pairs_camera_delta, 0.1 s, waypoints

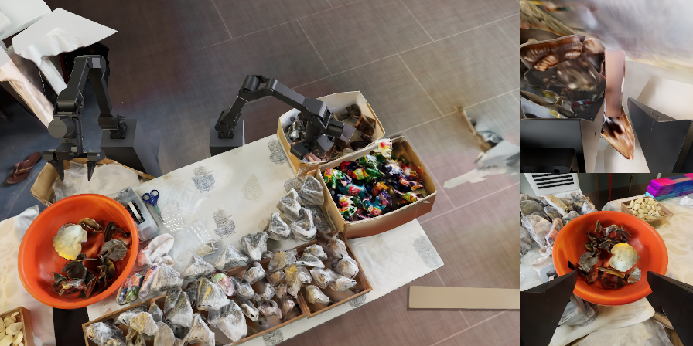R -612 14 1438, -2 98 22, -100 -2 0, 85. L 191 -86 1708, -5 55 83, -67 60 -43, 28. Camera 1558, -1 -46 -89

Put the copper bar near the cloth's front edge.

R: rotation rx=+0.0 ry=-0.1 rz=+0.0 | L: position x=+0 y=+3 z=+6 rotation rx=-0.1 ry=+0.0 rz=-0.3 grip=+1
